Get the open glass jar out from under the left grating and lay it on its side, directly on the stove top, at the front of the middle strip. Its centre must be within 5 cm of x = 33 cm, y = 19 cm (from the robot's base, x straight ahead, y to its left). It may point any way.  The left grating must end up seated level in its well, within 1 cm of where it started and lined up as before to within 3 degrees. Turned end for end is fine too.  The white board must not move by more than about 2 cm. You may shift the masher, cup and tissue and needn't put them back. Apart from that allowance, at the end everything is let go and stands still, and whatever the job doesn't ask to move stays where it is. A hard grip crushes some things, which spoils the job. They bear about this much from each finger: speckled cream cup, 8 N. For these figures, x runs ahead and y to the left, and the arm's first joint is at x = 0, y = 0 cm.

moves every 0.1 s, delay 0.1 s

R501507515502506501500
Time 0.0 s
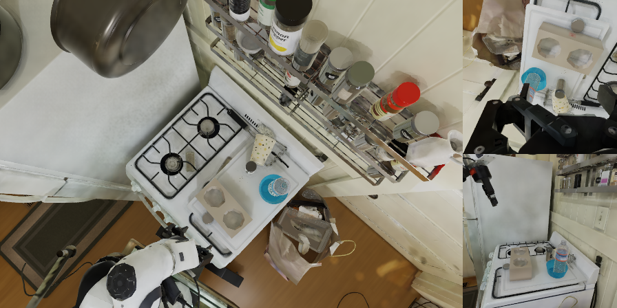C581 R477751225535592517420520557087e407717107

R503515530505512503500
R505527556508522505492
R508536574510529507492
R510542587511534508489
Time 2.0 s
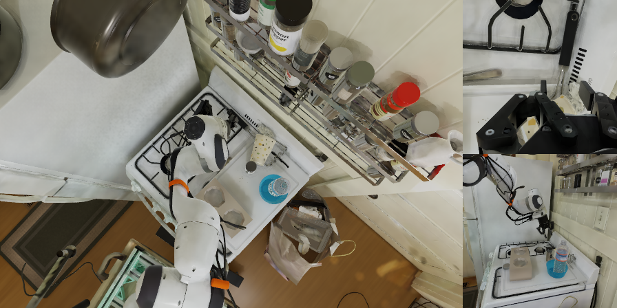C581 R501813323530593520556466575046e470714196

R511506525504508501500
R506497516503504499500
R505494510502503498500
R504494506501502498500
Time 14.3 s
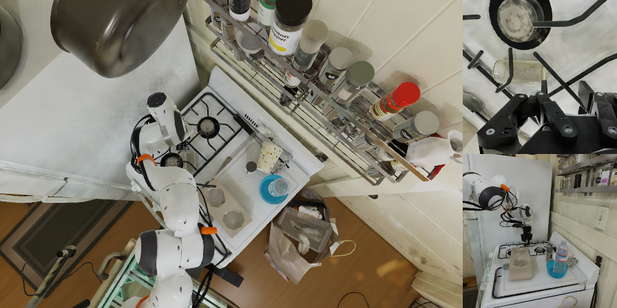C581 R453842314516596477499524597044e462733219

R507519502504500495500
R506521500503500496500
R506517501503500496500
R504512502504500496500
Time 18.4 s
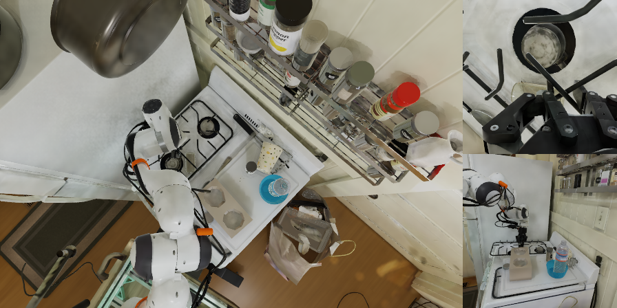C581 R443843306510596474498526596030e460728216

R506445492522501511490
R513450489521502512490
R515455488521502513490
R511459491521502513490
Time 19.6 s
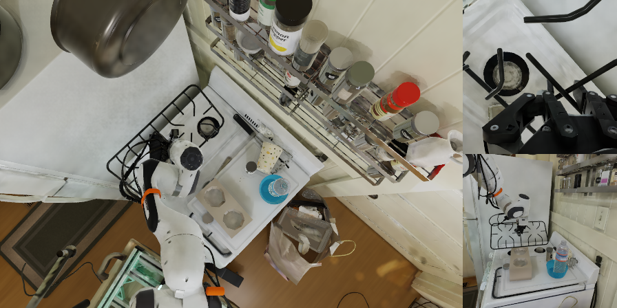C581 R439816310463587532503467594030e470707185

R482476535521502521490
R477481542521501523490
R473484547521501525490
R474484547520502524490
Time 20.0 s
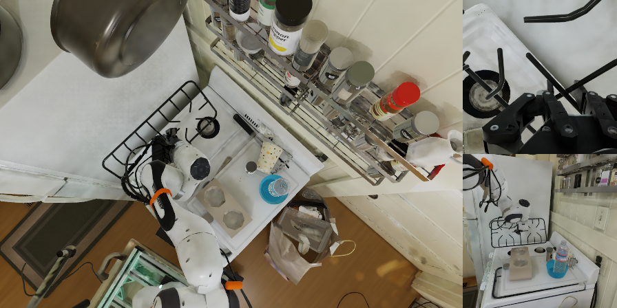C581 R433816315450575544508453588030e481714186

R475483547519502524490
R484479540514503518490
R493475533510503514490
R500471527507504509490
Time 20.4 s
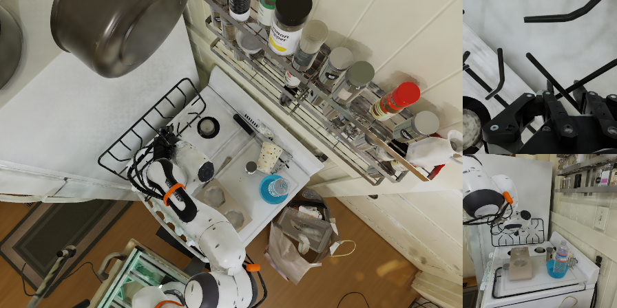C581 R425820321438560551515445582030e495730192

R503469523506504506490
R503468519505503504490
R503469517505503503490
R503474513504502503490
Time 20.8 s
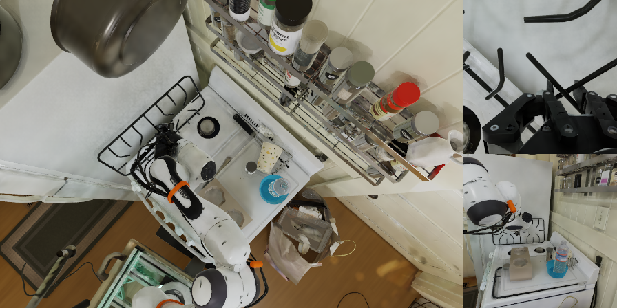C581 R425817325436555554518443580030e498734193

R503484508502502502490
R503495502
R502501499
R500503498
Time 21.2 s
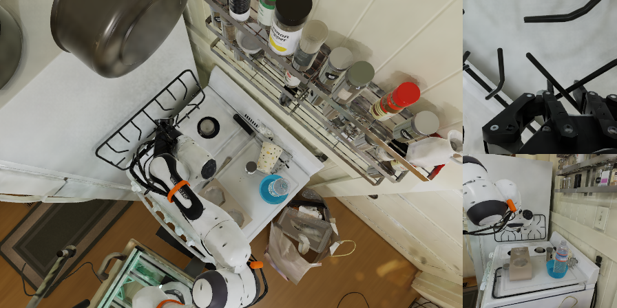C581 R426811328436552557520440578030e498734193

R499503498
R499502498
R499501498
R499501498
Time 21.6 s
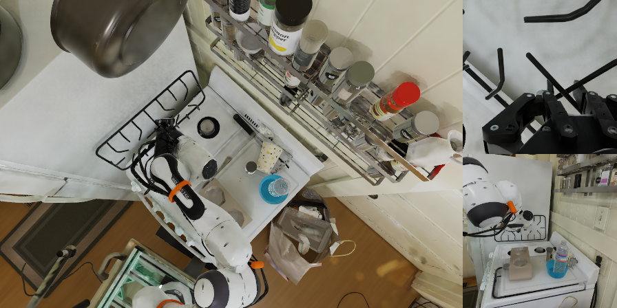C581 R426812328436552557521441578030e499735192

R499501498
R499501498
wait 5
R500510500498498499490
R499520500496496499490
R499519500496496499490
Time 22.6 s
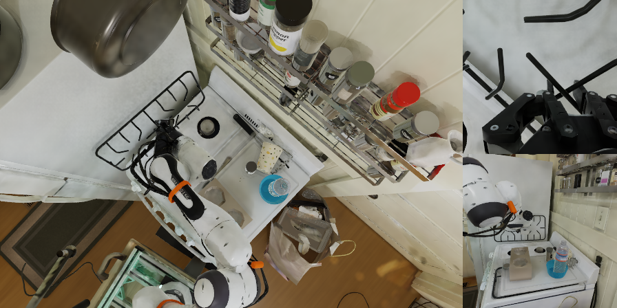C581 R425813328436552556521442578030e499735193

R499523502495495499490
R499522504495494499490
R500519505495494499490
R500518506495495499490
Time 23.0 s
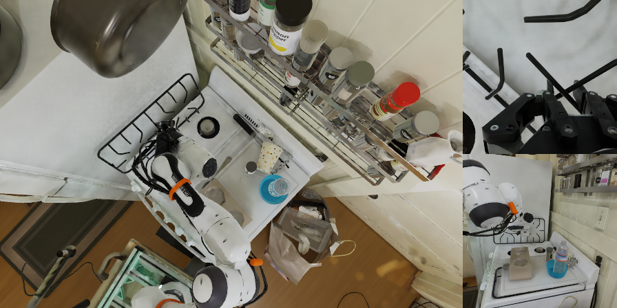C581 R425819327435555553519445581030e498736195

R500516506495496499490
R500513505496496499490
R499512505496496498490
R499512504495497498490
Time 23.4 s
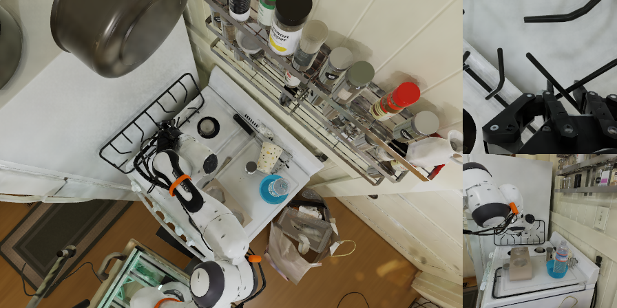C581 R425822328435557550518447583030e496737198

R499511504495497498490
R499511503495497497490
R499511503495496497490
R500509502496496497490
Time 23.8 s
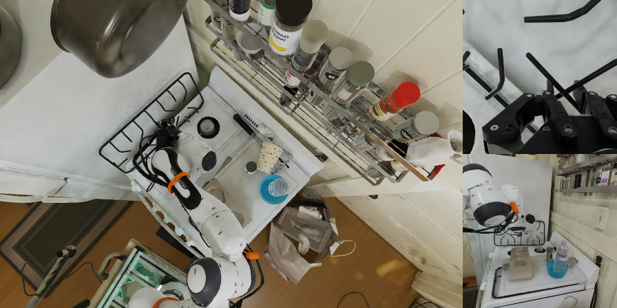C581 R424824329435558549517449584030e494737200

R501507501497497498490
R502506501497498498490
R502506501497498498490
R501507501497498498490
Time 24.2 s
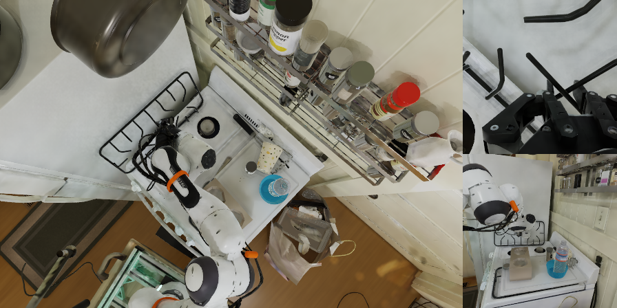C581 R423825330435559548516449585030e493736200

R501506501497498498490
R501506501498498498490
R502505500
R502504500
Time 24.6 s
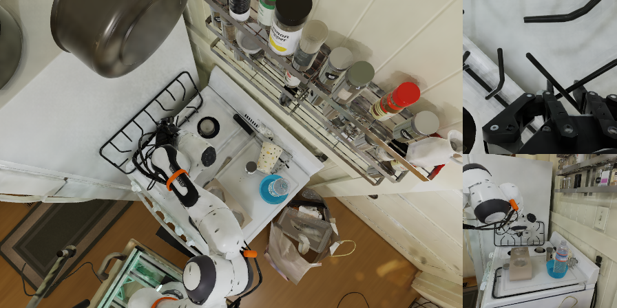C581 R423826330435561545514451586030e492736201

R502503500
R502503499
R501503499
R501503499
R501503499
R501503499
R501503499
R501503499
R501503499
R501503499500500500540
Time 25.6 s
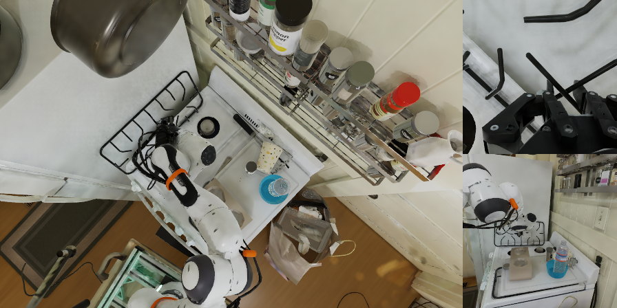C581 R423826330435561545514451586030e492735201

R501503499500500500540
R501503499500500500540
R500504498500500500534
R499504497500500501525
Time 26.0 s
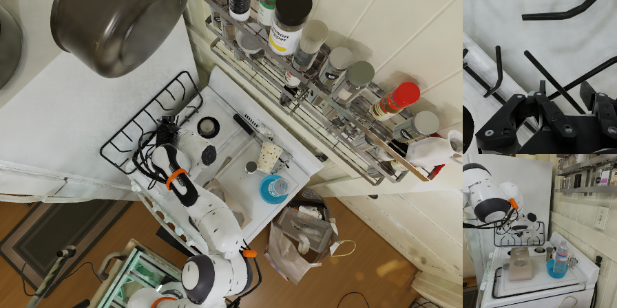C581 R424826330435562545513451586052e492735201

R498503497500500501517
R497502497500500501508
R497502498
R497501498
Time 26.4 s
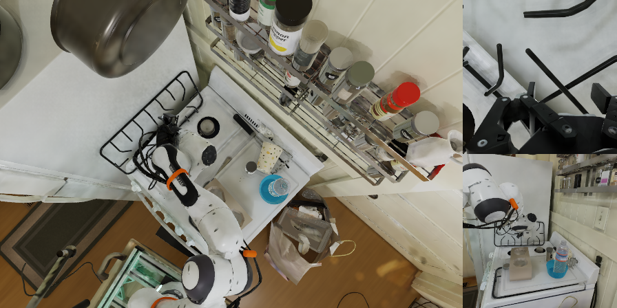C581 R424826330436562545513451586074e492735201

R498501499
hold
hold
hold
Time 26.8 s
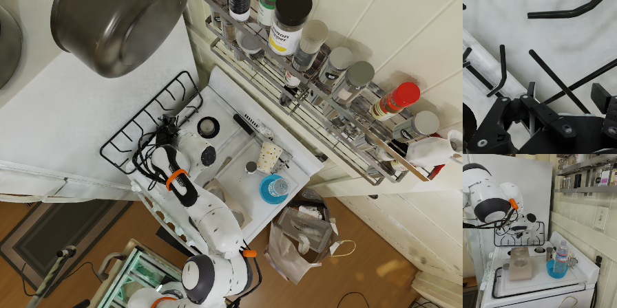C581 R424827330436562545513451586074e492735201

hold
R510489493
R520478486
R531473474502493495500
R538473462502486488500
R536484455503476478500
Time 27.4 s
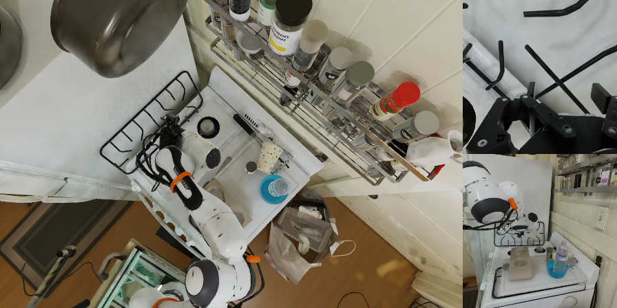C581 R429822328435560546512448585074e494734197

R531495452504470471500
R524504453504466466495
R521509454505464463495
R524511455505464462494
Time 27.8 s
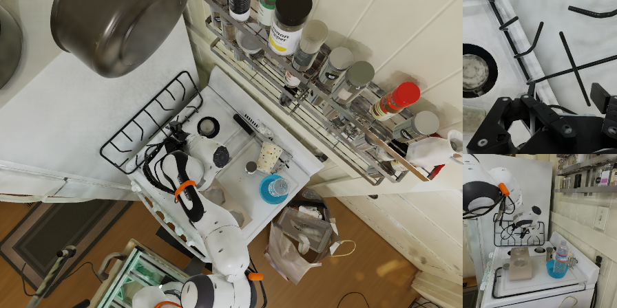C581 R437819318439571534476442578071e492725190

R528513455505464461500
R532513455506464460500
R534512455506464460500
R535512454506464460500
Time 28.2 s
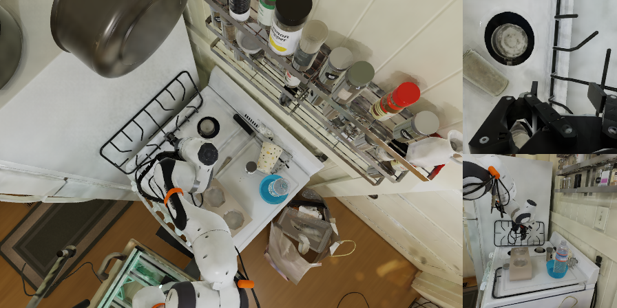C581 R441823309455586524433450555067e485717187

R536511454506464460500
R536510456506466461495
R534508460507468462495
R529505466506474468495
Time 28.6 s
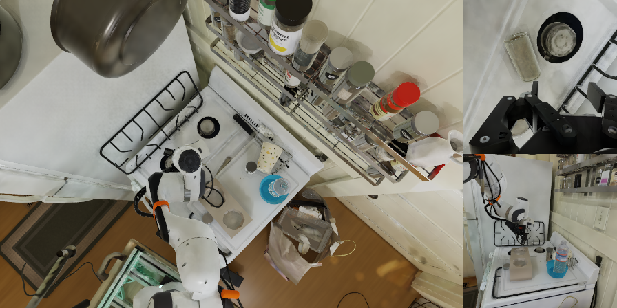C581 R448826299478595521406474521063e475709183

R525503472504480473500
R520500480503488481500
R517498487502493487500
R514497492501496491500
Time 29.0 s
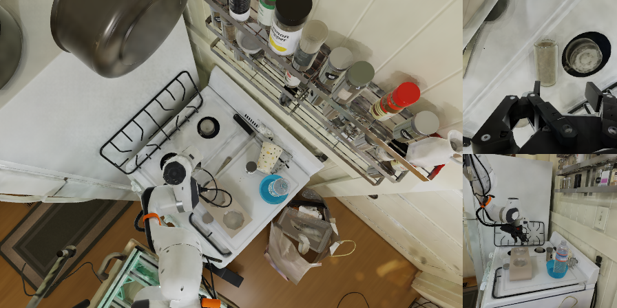C581 R452828292494597523400494501061e466703179

R512497495500498494500
R510497496500499495500
R509497497500499495500
R507498497500499496500
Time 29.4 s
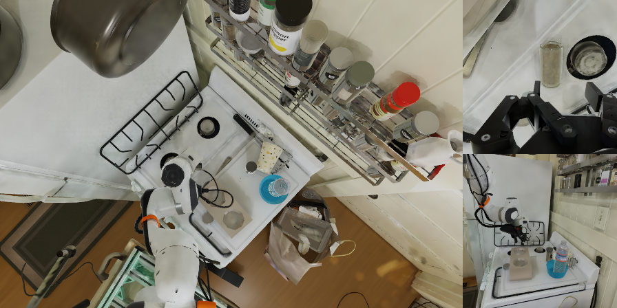C581 R454828291497597523400497499061e463702178

R505498497500500497500
R502499498
hold
hold
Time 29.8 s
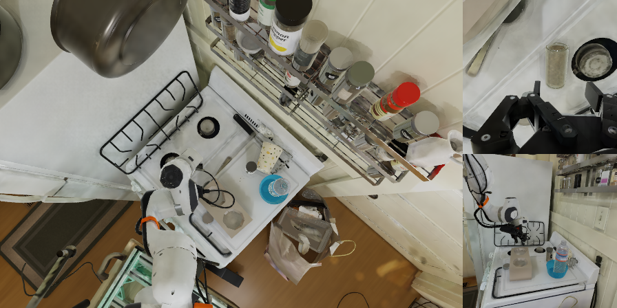C581 R455828290500597523400500498061e462701178

hold
hold
hold
hold
hold
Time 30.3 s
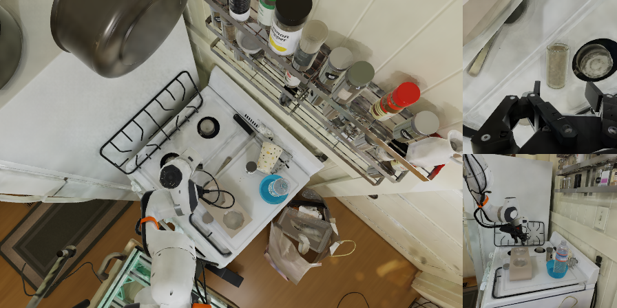C581 R455828290501597523400501499061e461701177

hold
hold
hold
R498514505497499496500
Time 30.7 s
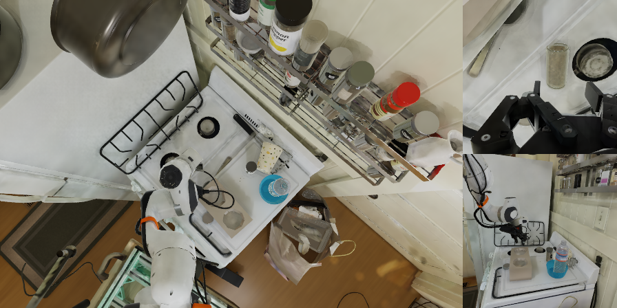C581 R455828290501597523400501499061e461701178

R497528509494498492500
R494541513490498489500
R493547515488498489500
R496542515489499491500
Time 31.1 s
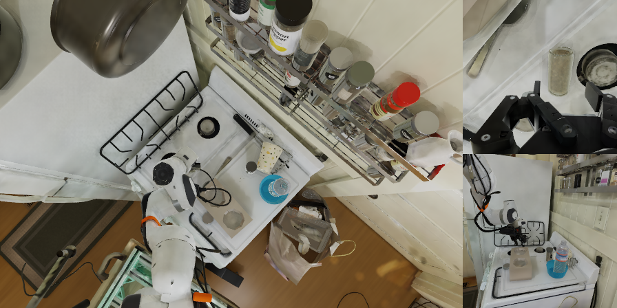C581 R454834291509598520401510497061e462704184

R501540514491500494500
R506539512493500496500
R509537509494500497500
R509535507495501498500
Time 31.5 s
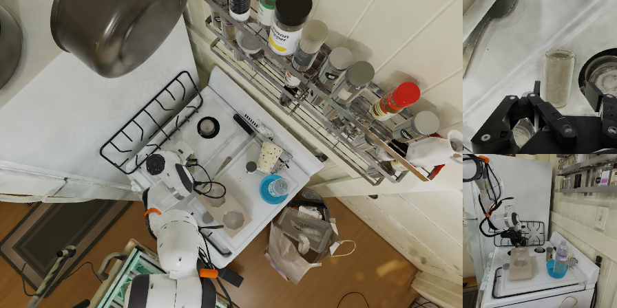C581 R453844294515598514401516495061e465710194

R507526505496501499500
R504517504497501499500
R503510503497500499460
R503506503498500498460
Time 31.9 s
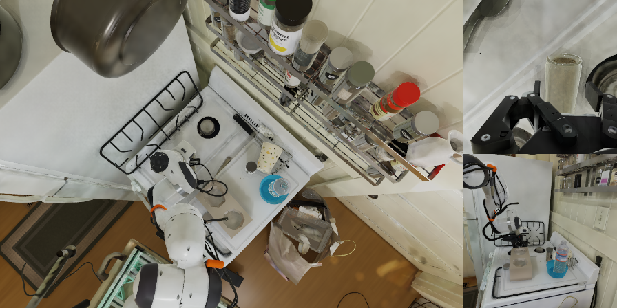C581 R454851295515598512401516495059e468714198

R503505502498500498460
R503505501497500498460
R502505500497500499460
R502506499498500499460
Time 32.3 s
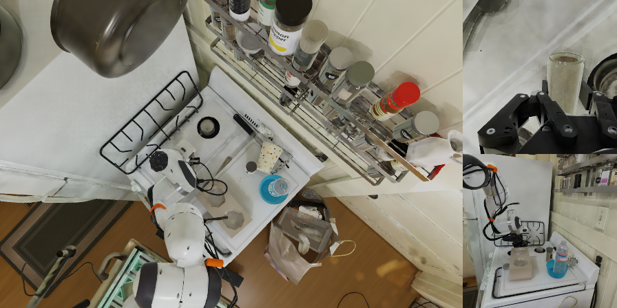C581 R455851296517598512402517495042e467714199

R501506498498500500460
R501506498
R500506497
R500506497
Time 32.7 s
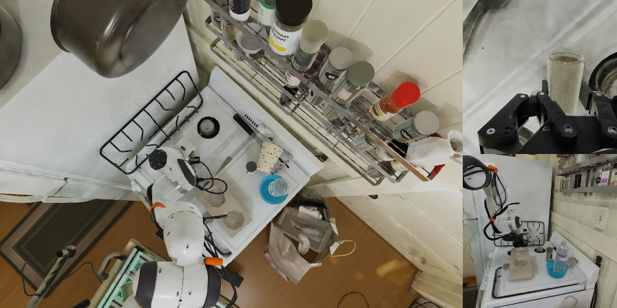C581 R455851297518598511402518495042e467715200

R499506496
R499493492
R500481487
R500471484
R500461481
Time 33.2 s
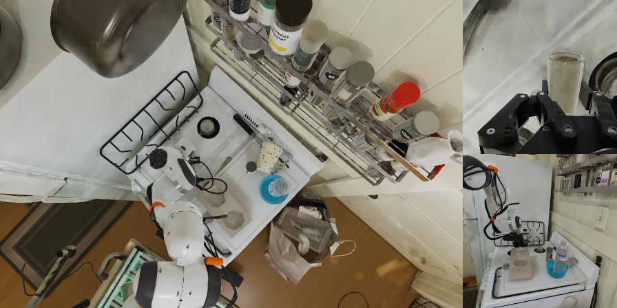C581 R455850296517598510402517496042e467714199

R502463483
R503470484
R502480486
R501486487
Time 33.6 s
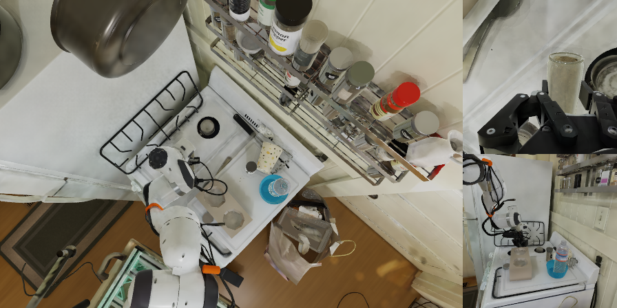C581 R455844295516598510401516496042e466711195

R501488489
R502488492
R502490496
R501493499
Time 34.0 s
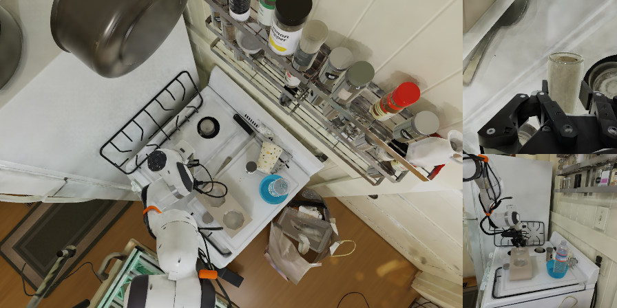C581 R455842292516598509402517495042e464709193

R500496501
R499499503
R499501504
R499502504
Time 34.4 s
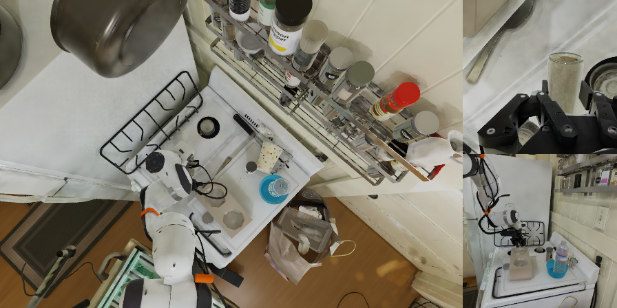C581 R456840291518598510402519495042e462707191

R498502504
R498503503
R499503503
R499503502
